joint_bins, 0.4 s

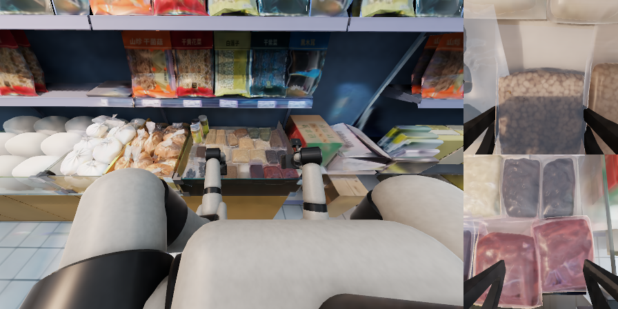R joints 13 4 3 -135 -25 85 -28, 511 -242 122, 58 -1 -82, -1 -100 0, 75. L joints 6 -12 -1 -102 -15 82 -2, 524 146 15, 31 1 -95, 6 -100 0, 74. Torso joints 705. Base. Camera 65 61 644, 70 0 -72, 0 -100 0

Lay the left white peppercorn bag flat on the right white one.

128 128 128 128 128 128 128 211 128 128 128 128 128 128 128 197 128 128 128 128
